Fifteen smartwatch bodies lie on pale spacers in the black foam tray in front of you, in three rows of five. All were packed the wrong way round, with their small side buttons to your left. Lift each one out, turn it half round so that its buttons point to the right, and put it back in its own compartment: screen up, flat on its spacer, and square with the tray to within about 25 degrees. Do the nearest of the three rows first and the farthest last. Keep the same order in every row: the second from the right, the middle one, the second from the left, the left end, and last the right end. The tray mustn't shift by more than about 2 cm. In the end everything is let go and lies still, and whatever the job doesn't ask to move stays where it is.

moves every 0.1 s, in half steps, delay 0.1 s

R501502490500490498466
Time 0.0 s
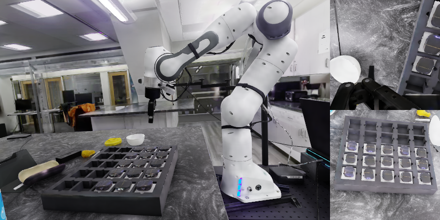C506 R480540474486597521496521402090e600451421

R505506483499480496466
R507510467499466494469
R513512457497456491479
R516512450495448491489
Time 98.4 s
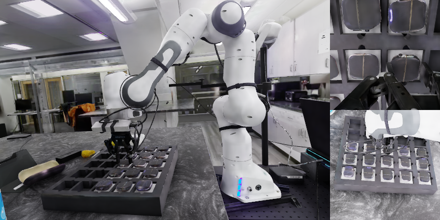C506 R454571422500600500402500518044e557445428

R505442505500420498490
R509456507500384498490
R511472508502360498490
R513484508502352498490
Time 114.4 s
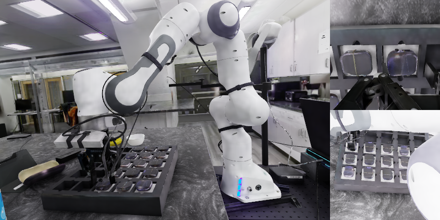C506 R445571385500600502402500521056e545448418

R506502485
R506502485
R506502487
R505504493
R504504499
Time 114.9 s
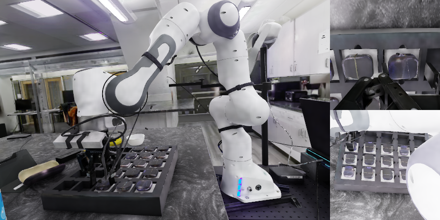C506 R445571384500600501402500521056e545448418

R504502503
hold
hold
hold
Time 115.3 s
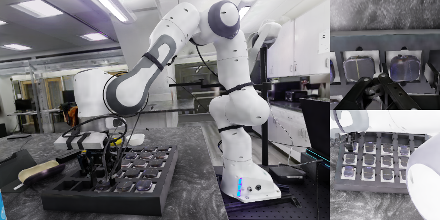C506 R446571383500600500402500521056e545448418

hold
hold
hold
hold
R502498500500498500476
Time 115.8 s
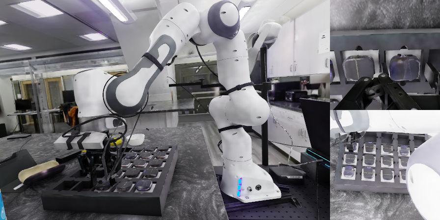C506 R446571384500600500402500521056e545448418

R500496500500498500476
R500496500500498500479
R500496500500498500488
R500482502500498500489
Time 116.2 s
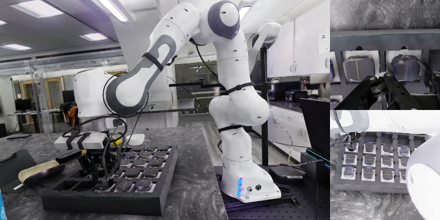C506 R446571383500600500402500521044e545448418

R500468502500498500489
R504452501500482498490
R508440501500466498490
R508450501501422496490
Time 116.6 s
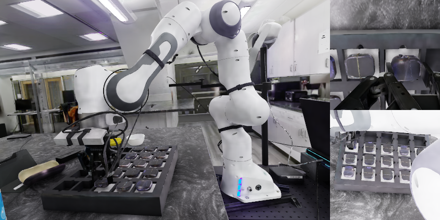C506 R446568383499600500402499518044e547448418

R506466503503384496490
R504484503503364496490
R501496504503392496490
R501500504503386496490
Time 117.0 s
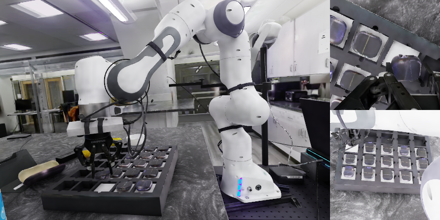C506 R446563383499600499405498468044e550447420

R501500504503376496490
R500500502503400496490
R500500502502390498490
R500500502502380498490
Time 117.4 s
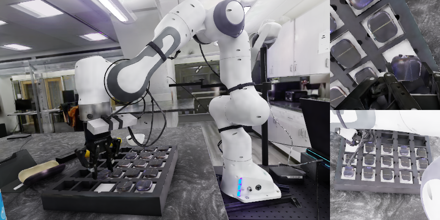C506 R447563383499600500437499423044e550447420

R498500502502402498490
R498500502500390498490
R498500500500380498490
R498500500500400498490
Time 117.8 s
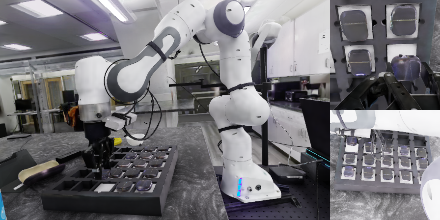C506 R447563383500600500486500401044e550447420

R498500500500390498490
R498500502500380500490
R496500501500402500490
R496500501500390500490
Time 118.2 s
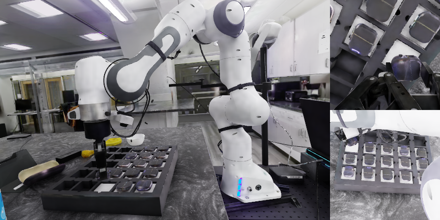C506 R447563383500600500540500408044e550447420

R496500501502380500490
R498500500502400500490
R498500500500390498490
R498514500500406498490
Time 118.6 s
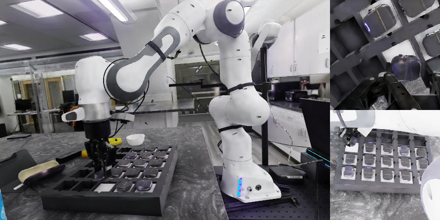C506 R447563383499600500581500442044e550447420

R498524502500422498490
R498530502500444498490
R496534499502466498490
R492534499500480500490
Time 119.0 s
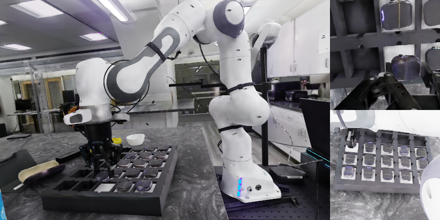C506 R448564384500600500597500475044e549447420

R490532499500490500490
R488530498500494500490
R488528498
R488528498
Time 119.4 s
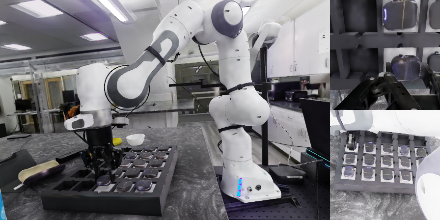C506 R448568384501600500598499480044e548447419

R490524499
R490518499
R490512499
R490510499
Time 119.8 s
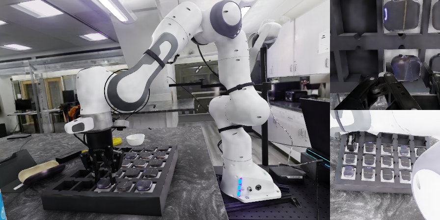C506 R448570384501600500598499480044e547448419

R490508499
R490508499
R490508499
R492506499
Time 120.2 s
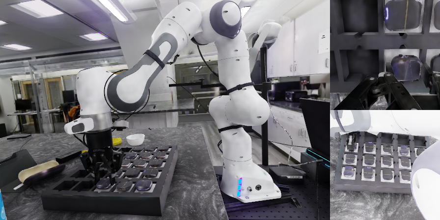C506 R447570383500600500598500481044e546448418

R494504499
R494500499
R494498499
R496498499
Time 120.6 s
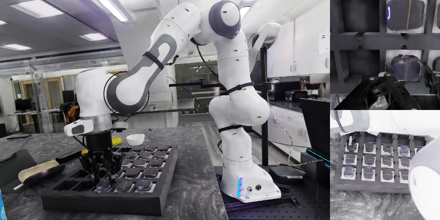C506 R447571383500600500598500481044e546448418

hold
hold
hold
hold
R502496500500500500514
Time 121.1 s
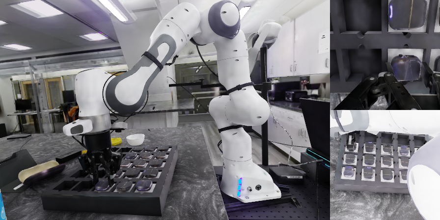C506 R446571383500600500598500481044e545448418

R502494500500500500512
R502478500500500500512
R502462500
R510450528
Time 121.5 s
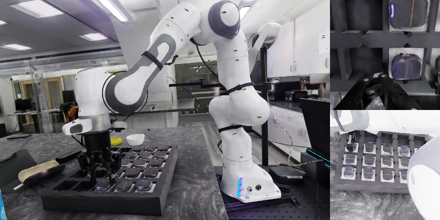C506 R446570383500600500598500481056e546448418

R520444556
R524452558
R529462575
R536474584
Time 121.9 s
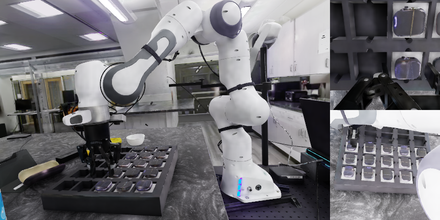C506 R445564388500600499598500481056e548447420

R542484593502500498500
R545488602
R547490606
R547492604504500501500
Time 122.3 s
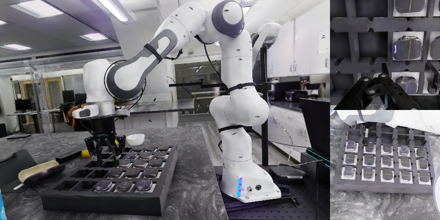C506 R447562400501600499598499480056e553446424

R547492604
R547494602
R546494600
R544494600502500502500
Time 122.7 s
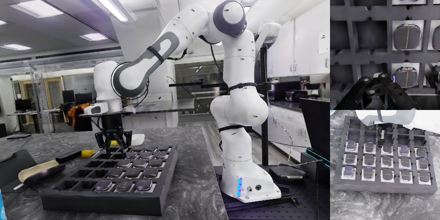C506 R450562415501600499598499479056e557445428

R544494600
R542494597
R542494597
R542494595
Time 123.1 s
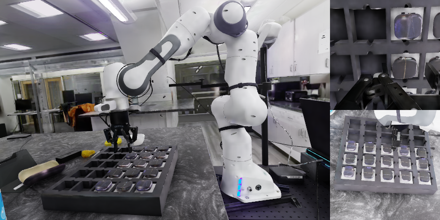C506 R453562430501600499598499478056e561445431

R541496593504500501500
R541500593
R541504593
R541506589
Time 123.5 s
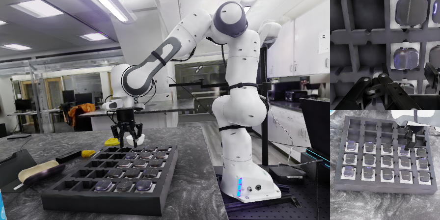C506 R456562444501600499597499478056e563445433

R535504564
R531510551
R526514540
R523518538
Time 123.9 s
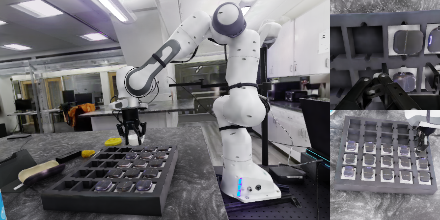C506 R459563455501600499597498477056e564445435

R519518535
R516524527
R513526520
R512528514
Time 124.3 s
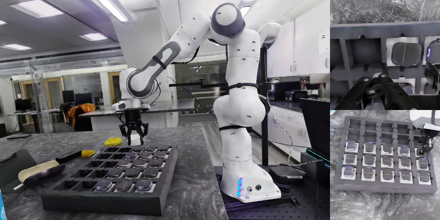C506 R461565459501600499597499477056e564445435

R510528512
R509522509
R509520509
R509520509
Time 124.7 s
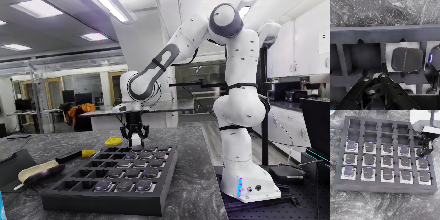C506 R461568460501600499597499478056e562445435

R509520509
R509516507
R509512505
R508508503
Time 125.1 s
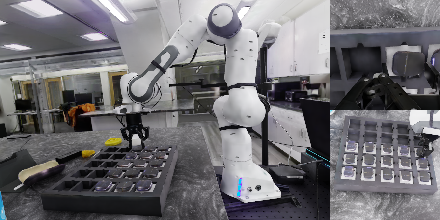C506 R461570461501600500598499478056e561445435

R508506503
R508506501
R508502501
R506500501
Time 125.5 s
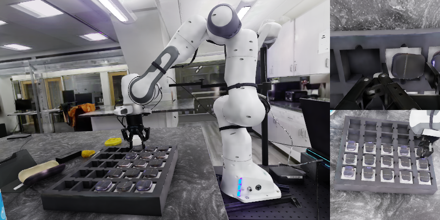C506 R462571462501600500598499478056e561445435

R502496498
R500494498
R501494496
R501494496
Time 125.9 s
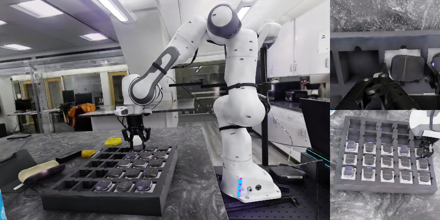C506 R462571462501600500598500478056e561445435

R503496496
hold
hold
hold
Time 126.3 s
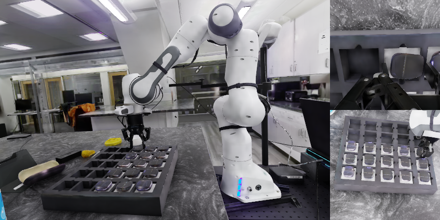C506 R462571461500600500598500479056e562445435

hold
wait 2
R500502500500502500476
R500502500500502500476
R500502500500502500479
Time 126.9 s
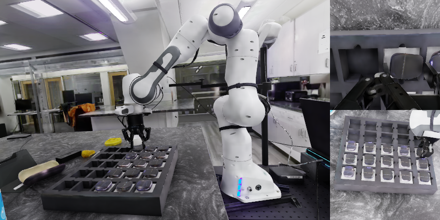C506 R463571461500600500598500479049e562445435

R500500500500502500488
R500486500500502500488
R500470500500502500488
R495452503500518500490
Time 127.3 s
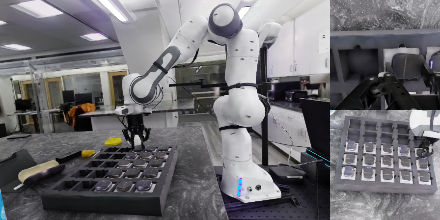C506 R463571461500600500598500478045e563445435

R493436507498534500490
R491444509498576500490
R493462507500610500490
R495480503500636498490
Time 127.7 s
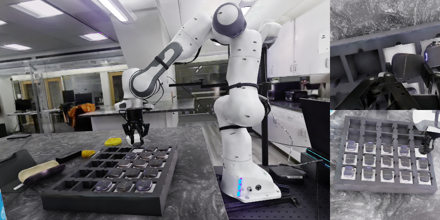C506 R462564462499600500590501456045e566445435

R498492500498648498490
R498496500498654498490
R498498500498656498490
R496500497498658498490
